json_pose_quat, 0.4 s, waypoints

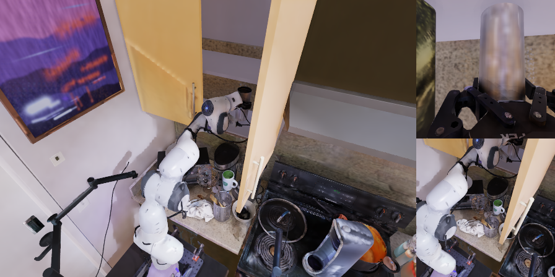R 757 -98 720, 92 -20 -33, 21 98 0, 76. Camera -270 -412 1354, 67 36 -66, 47 -88 0
{"arm": {"position": [0.757, -0.098, 0.720], "rotation": [0.576, 0.087, 0.810, -0.064], "gripper": 0.076}}

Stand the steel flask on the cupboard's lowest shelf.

{"arm": {"position": [0.758, -0.098, 0.715], "rotation": [0.569, 0.088, 0.815, -0.063], "gripper": 0.083}}
